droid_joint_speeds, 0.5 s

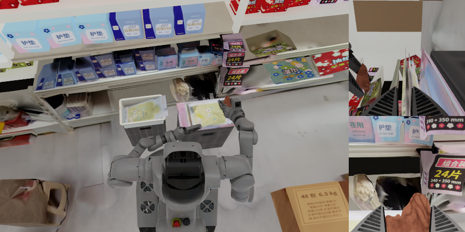R joints -69 -13 22 -149 12 -74 18, 515 -318 661, 84 8 -53, 10 -99 0, 67. L joints 50 21 33 -75 93 -38 34, 399 -153 528, 35 -94 0, 1 0 -100, 20. Camera -197 41 1818, 47 -2 -88, -3 -100 1

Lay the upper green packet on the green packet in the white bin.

[0.00, 0.00, 0.00, 0.00, 0.00, 0.00, 0.00, 0.78, 0.00, -0.01, 0.01, 0.02, 0.01, 0.01, 0.03, 1.00]
